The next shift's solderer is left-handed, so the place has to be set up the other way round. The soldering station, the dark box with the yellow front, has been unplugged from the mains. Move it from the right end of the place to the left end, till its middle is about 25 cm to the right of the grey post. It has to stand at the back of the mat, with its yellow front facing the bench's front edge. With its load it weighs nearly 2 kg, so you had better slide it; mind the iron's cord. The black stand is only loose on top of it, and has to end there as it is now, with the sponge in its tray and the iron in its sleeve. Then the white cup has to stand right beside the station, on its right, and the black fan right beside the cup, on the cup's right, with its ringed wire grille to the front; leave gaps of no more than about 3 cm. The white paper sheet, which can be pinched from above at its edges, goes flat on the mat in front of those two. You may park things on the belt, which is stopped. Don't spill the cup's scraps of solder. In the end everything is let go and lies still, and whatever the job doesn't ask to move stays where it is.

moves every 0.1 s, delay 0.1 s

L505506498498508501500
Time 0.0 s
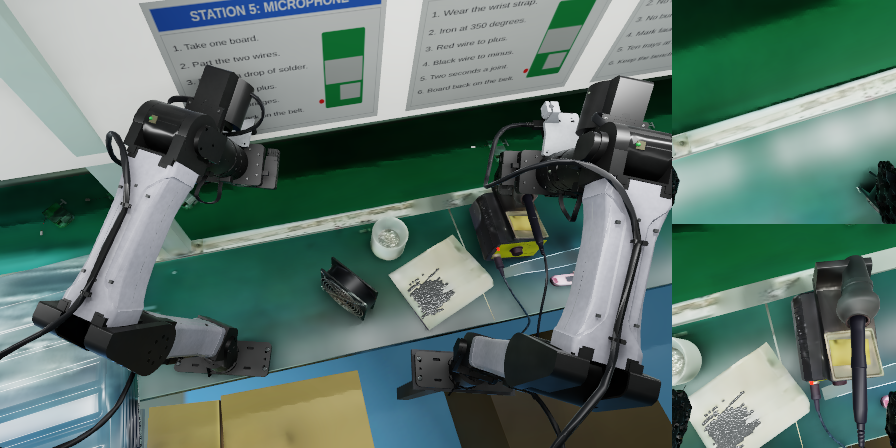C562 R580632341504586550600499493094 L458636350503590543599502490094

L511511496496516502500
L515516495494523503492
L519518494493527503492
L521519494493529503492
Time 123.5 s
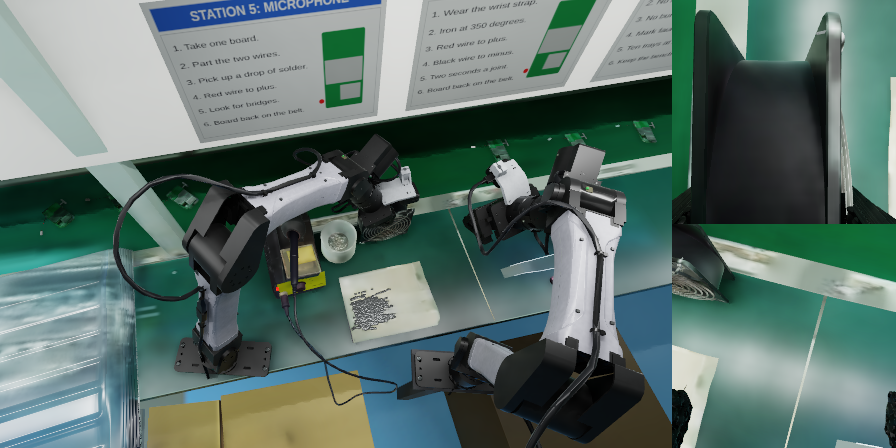C562 R572660340476584548590501544094 L529686354545588512523502403041

L501501486498503500500
L500501488497502501500
L498501493497501501500
L496501497
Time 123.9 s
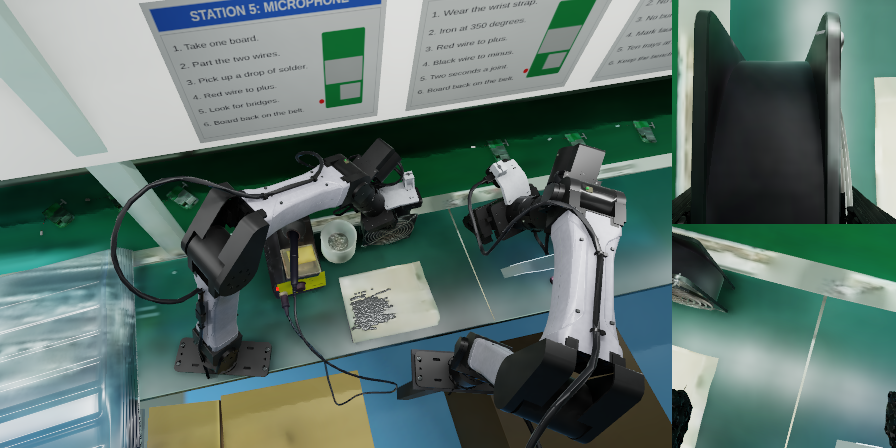C562 R572660340476584548590501544094 L531686351546588510519502402041

L495501499
L495501500
L495501500
L496501500
L496501499
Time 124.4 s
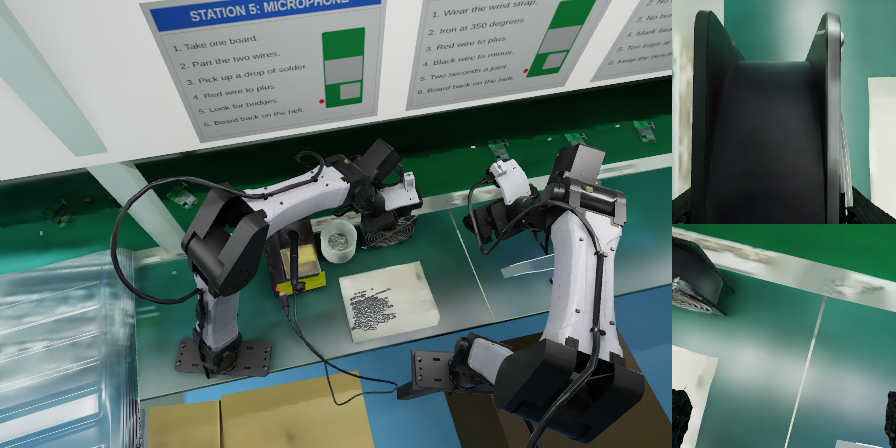C562 R572660340476584548590501544094 L531686350547588509519501402041

L497501499
L498501500
hold
hold
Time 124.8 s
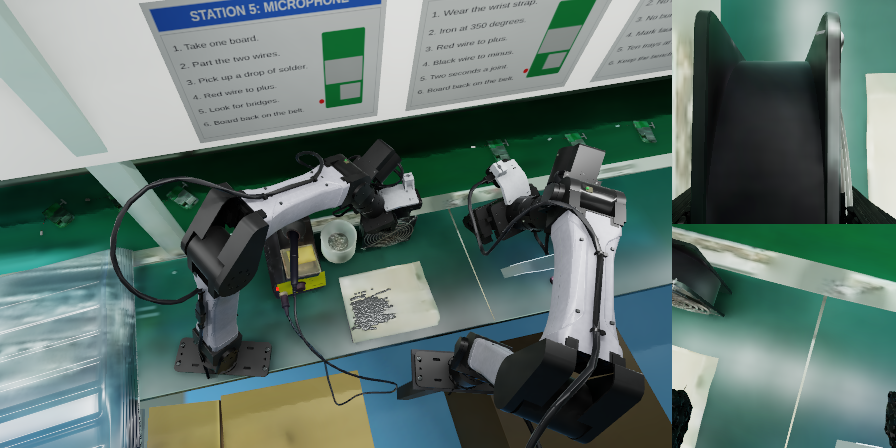C562 R572660340476584548590501544094 L530686350546588509518500402041

hold
L499500501500499500540
L500500501500499500540
L499502501500500501533
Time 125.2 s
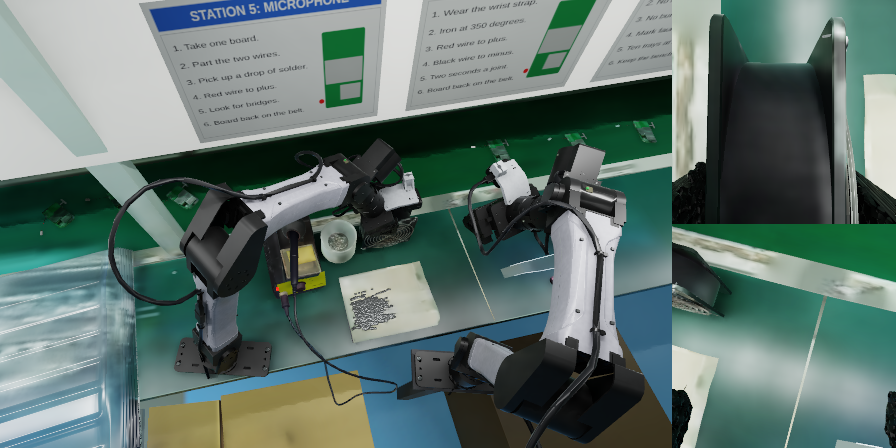C562 R572660340476584548590501544094 L530684350547588509519500402069

L499510501499500502511
L498514500499500503505
L497514500499500503500
L497514500499500503500
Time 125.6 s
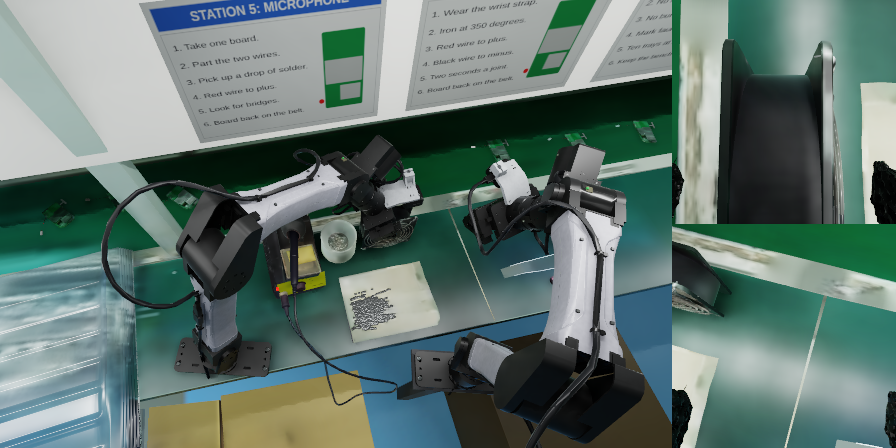C562 R572660340476584548590501544094 L531682350548587510519501402090

L497513500499500503500
L493504499499500503500
L488494498499500503500
L483483497
L480473496
L480462496
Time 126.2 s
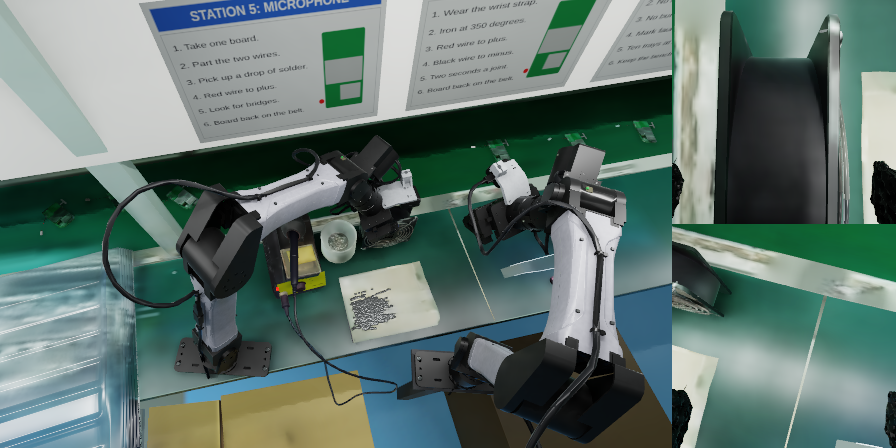C562 R572660340476584548590501544094 L528683350545589508520499402090

L482452496503501498500
L471442492504498496500
L460437488503495495500
L450434484503493494500
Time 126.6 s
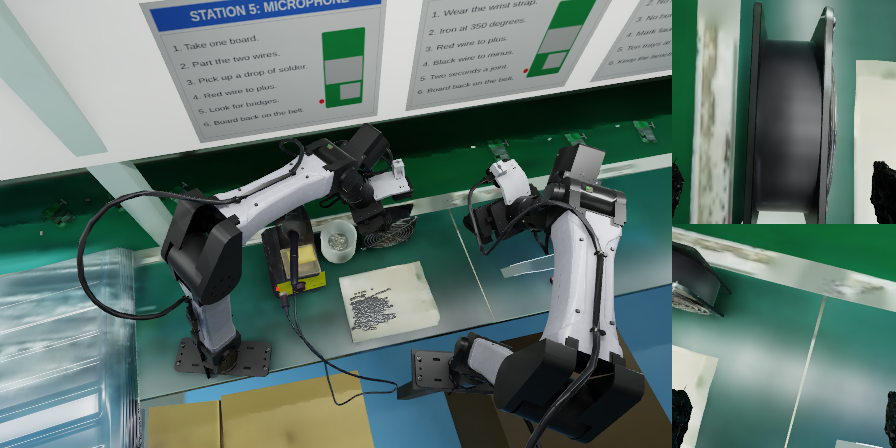C562 R572660340476584548590501544094 L522673350546588511523500403090

L446438480501491494500
L443450475499490495500
L441460472497489496500
L444474471496488498500
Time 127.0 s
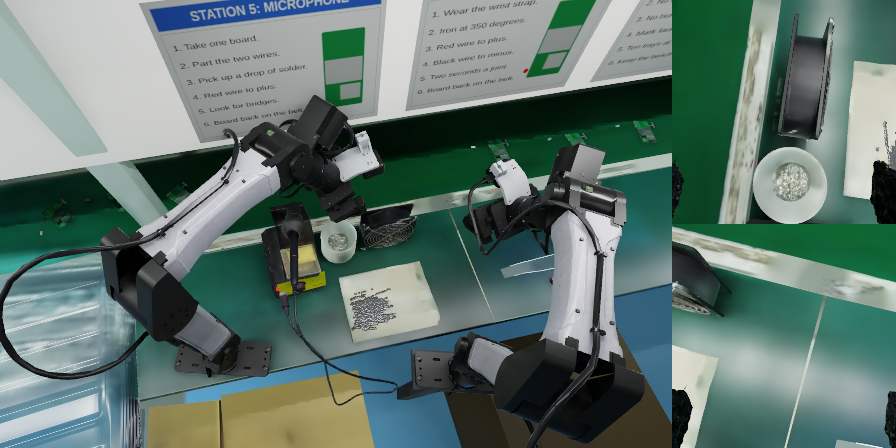C562 R572660340476584548590501544094 L506652348551583522534504406090

L449482473497488498500
L454488473497489499500
L468493479496492499500
L469493480497492499500
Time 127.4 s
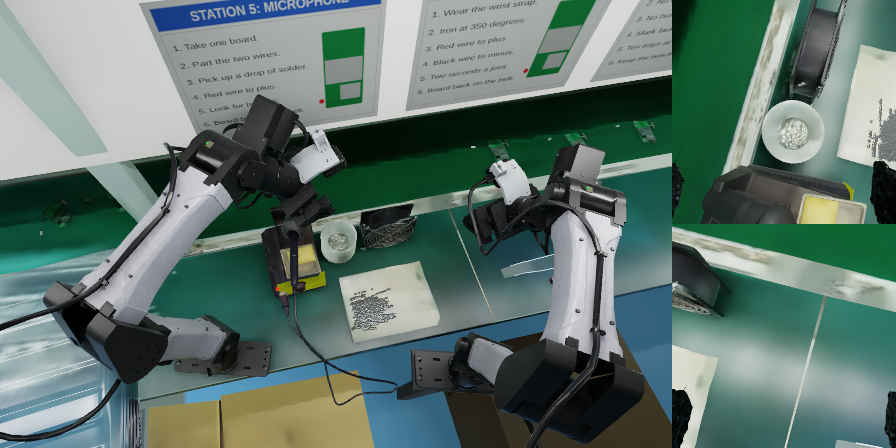C562 R572660340476584548590501544094 L491644343550582529546504411090

L465494480497491498500
L458492478498489498500
L468492479499493498500
L470492478499494498500
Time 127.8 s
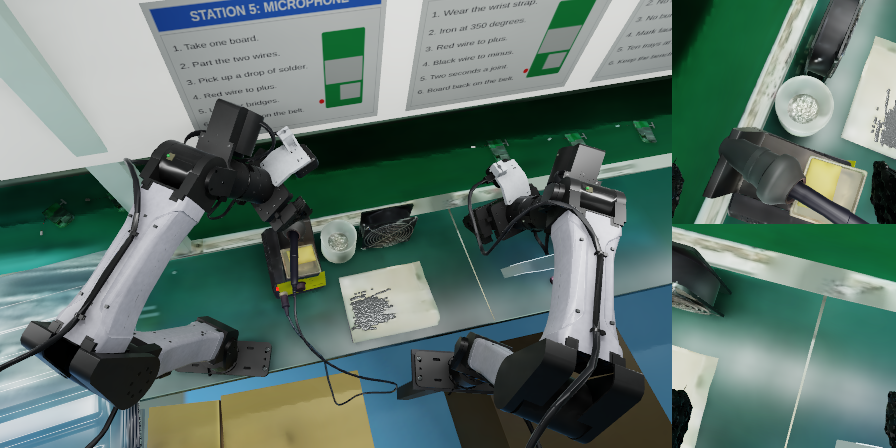C562 R572660340476584548590501544094 L479641340547581535556503417090

L468495478498493498500
L463495478498492498500
L472495478499496498500
L478496479499498499500
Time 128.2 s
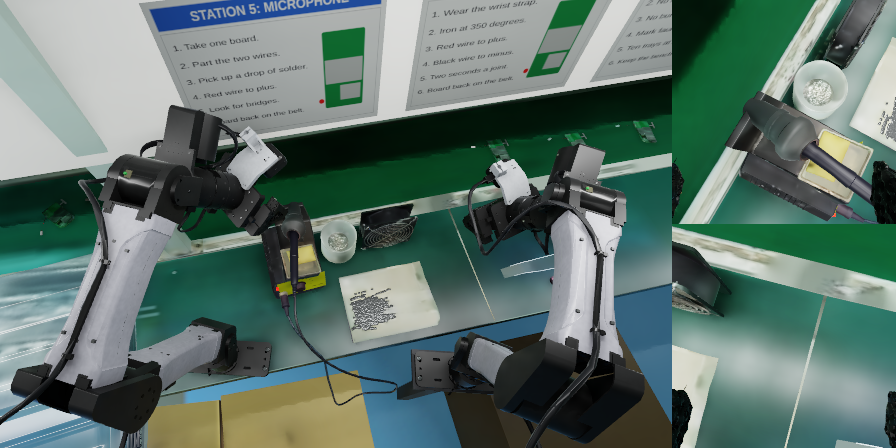C562 R572660340476584548590501544094 L468638337544580541566502425090

L482497481499500499500
L483496482500499499500
L486493483
L491492483502502499500
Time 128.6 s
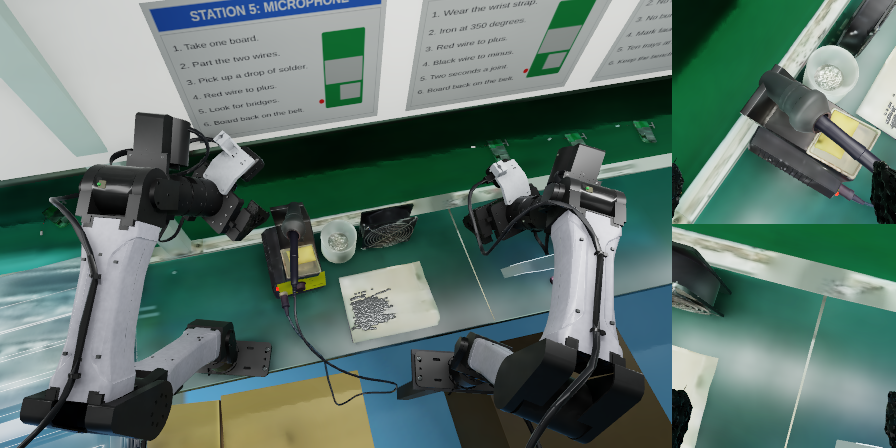C562 R572660340476584548590501544094 L460637335542580542571500430090

L493492485502502499500
L495490486503502499500
L495489487503502499500
L496489488504502498500
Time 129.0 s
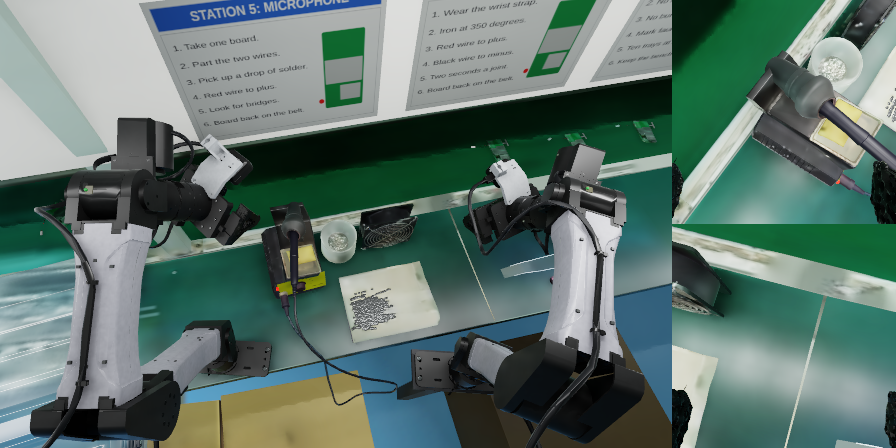C562 R572660340476584548590501544094 L456637333541581543573499432090

L496490488503502498500
L499491488503502499500
L502491489503503499500
L504492490503504499500
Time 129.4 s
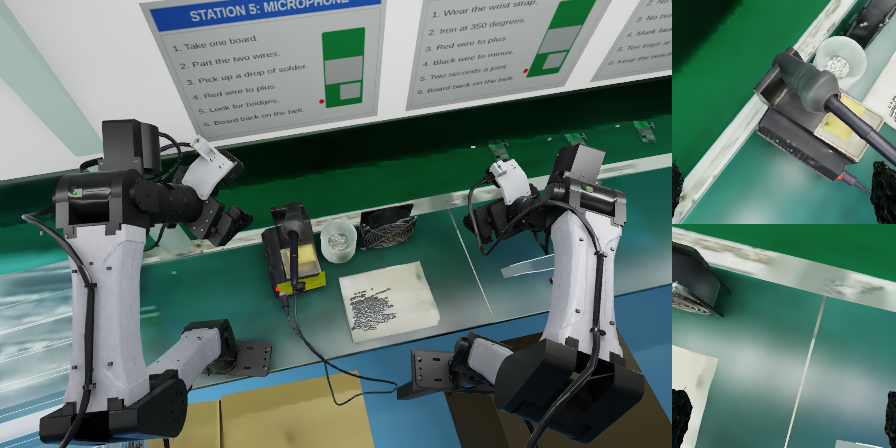C562 R572660340476584548590501544094 L454636332541580544574498433090

L504492491503503499500
L503492492503503499500
L503492492503503500500
L503493493503503500500
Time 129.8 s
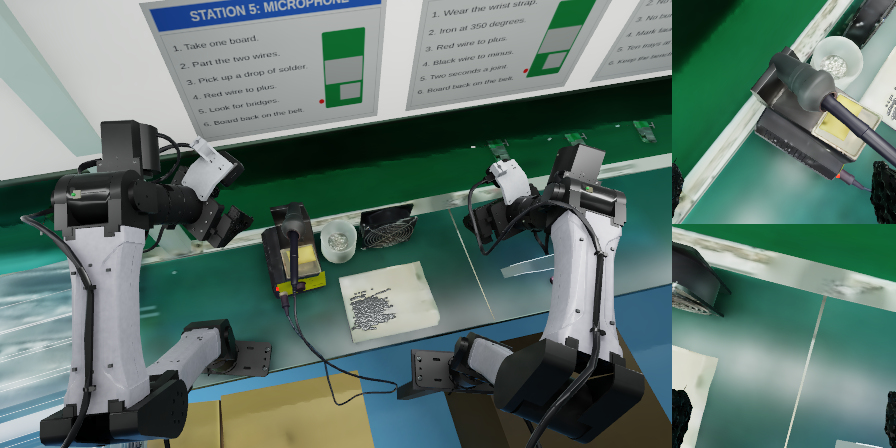C562 R572660340476584548590501544094 L454636331542580544574499432090

L502496495
L502499497
hold
hold
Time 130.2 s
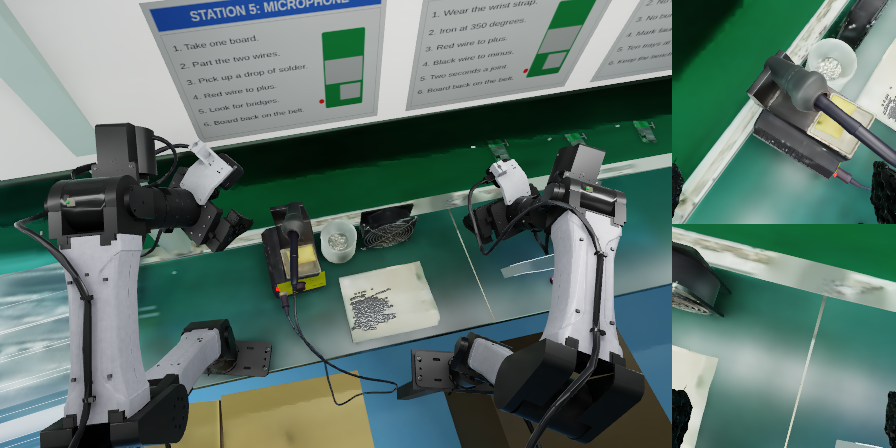C562 R572660340476584548590501544094 L455634330543579545572500431090

hold
hold
hold
hold
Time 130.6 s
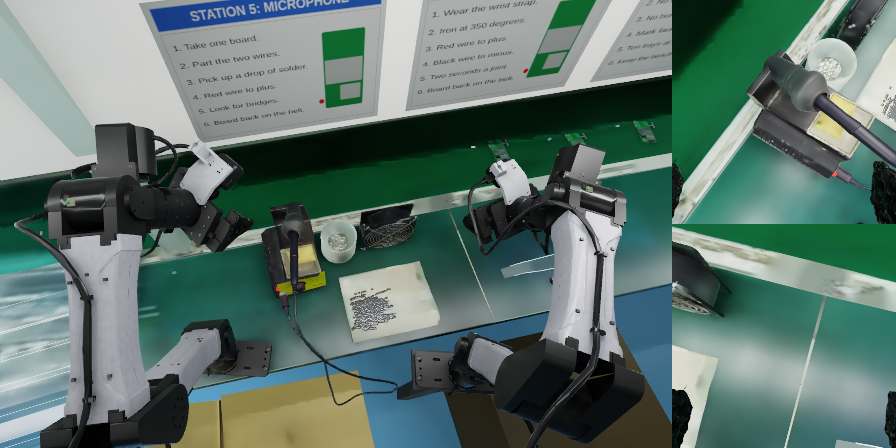C562 R572660340476584548590501544094 L455634330543579545572500431090

hold
hold
hold
hold
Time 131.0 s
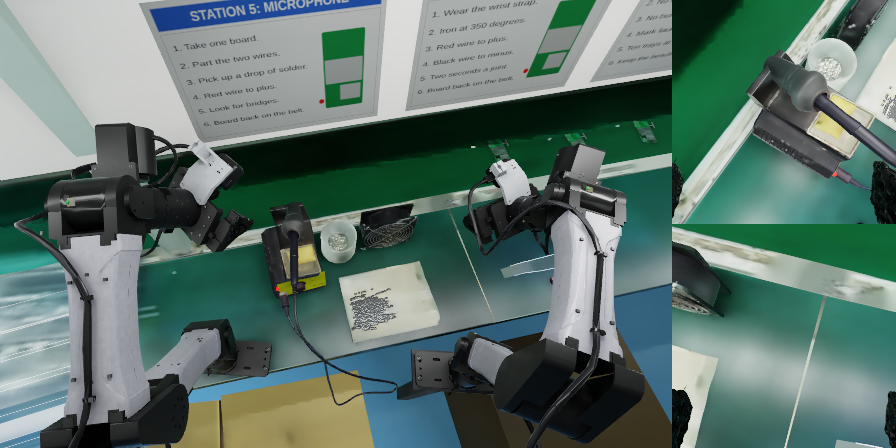C562 R572660340476584548590501544094 L455634330543579545572500431090

hold
hold
hold
hold
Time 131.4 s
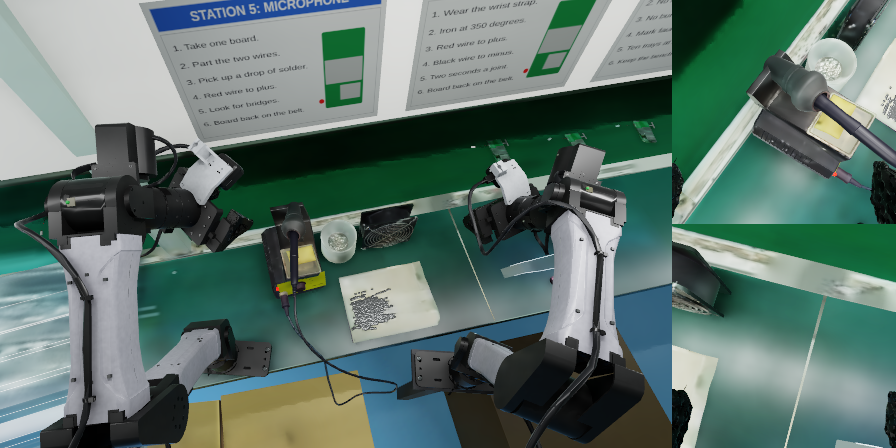C562 R572660340476584548590501544094 L455634330543579545572500431090

done
